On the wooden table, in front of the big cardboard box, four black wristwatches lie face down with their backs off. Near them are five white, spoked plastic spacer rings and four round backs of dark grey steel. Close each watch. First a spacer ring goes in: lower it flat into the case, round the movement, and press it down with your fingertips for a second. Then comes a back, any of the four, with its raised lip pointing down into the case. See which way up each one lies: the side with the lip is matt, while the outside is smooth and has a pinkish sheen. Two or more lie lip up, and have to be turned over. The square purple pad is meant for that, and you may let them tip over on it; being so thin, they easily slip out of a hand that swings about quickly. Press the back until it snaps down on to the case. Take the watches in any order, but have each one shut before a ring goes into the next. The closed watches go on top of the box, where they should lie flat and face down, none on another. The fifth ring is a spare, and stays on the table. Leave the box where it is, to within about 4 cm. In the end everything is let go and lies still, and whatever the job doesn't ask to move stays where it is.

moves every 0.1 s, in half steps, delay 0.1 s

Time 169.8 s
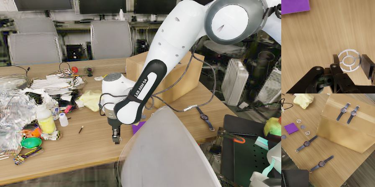C534 R477666397500600500504500400036e555520370

R586484555498478500490
R563486538500484500490
R562484534500484500490
R564484536500480502490
R574484541499478502490
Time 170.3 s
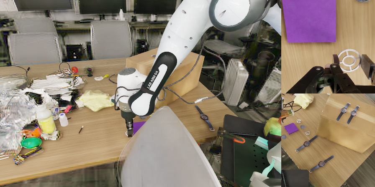C534 R490666407501600500516500401036e560515377

R560484533499484502490
R566484535498484500490
R570482534500482502490
R579484536500478502490
R562484528500484502490
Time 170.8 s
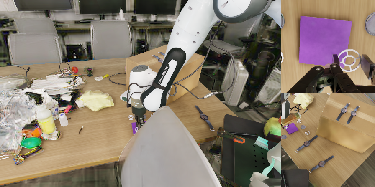C534 R502666414501600500528499404036e566511382

R566484527500484502490
R571484528500482502490
R582484531500478502490
R564484525500484500490
R568484526500484502490
